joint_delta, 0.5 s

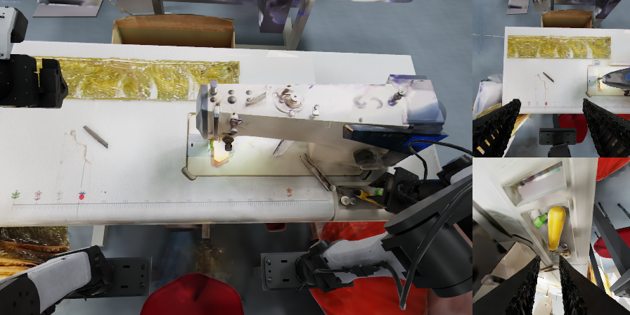R joints -60 94 54 -55 -21 46, 174 -409 39, 27 26 -93, -93 34 -18, 31. L joints 12 78 98 -83 6 10, 279 273 302, 46 -1 -89, 0 -100 1, 94. Camera -2 -2 723, 36 -9 -93, -4 -100 9

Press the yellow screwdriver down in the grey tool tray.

R512521508508535540501
